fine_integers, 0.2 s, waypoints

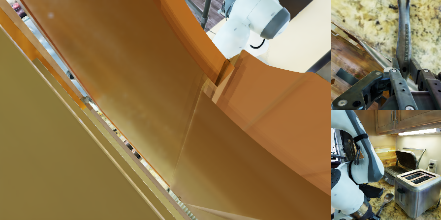R 326 -9 270, 38 24 -89, 51 -86 -1, 23. Camera 705 218 1484, -25 -25 -93, -72 70 0
32621,-862,26975,-28319,-7813,-6714,2321

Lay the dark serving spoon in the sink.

32869,-697,28299,-28311,-7923,-6746,95
